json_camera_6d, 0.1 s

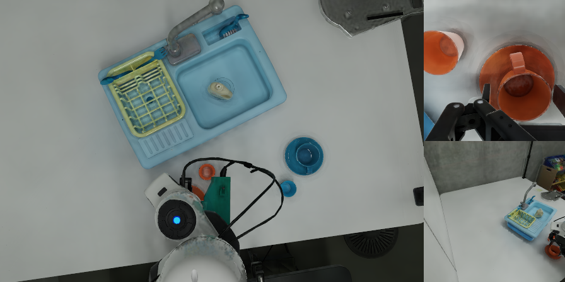R -61 161 1108, 0 8 100, -2 100 -8, 75. Camera 1154, 0 -7 -100
{"arm": {"position": [-0.061, 0.161, 1.108], "rotation": [1.000, 0.023, -0.004, -0.023, 0.997, -0.079], "gripper": 0.075}}

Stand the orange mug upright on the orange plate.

{"arm": {"position": [-0.061, 0.158, 1.049], "rotation": [1.000, 0.022, -0.005, -0.023, 0.997, -0.080], "gripper": 0.088}}
